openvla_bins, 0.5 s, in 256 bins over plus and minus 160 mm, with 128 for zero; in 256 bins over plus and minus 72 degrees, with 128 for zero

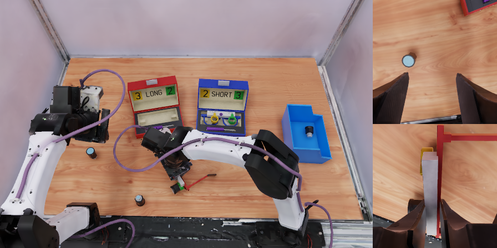R -32 167 946, -11 34 93, 85 -45 27, 17. L -281 31 893, 12 -3 99, 98 15 -12, 62. Camera 942, -2 -53 -85

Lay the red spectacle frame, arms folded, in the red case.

128 128 127 128 128 128 19 131 127 128 129 130 128 173
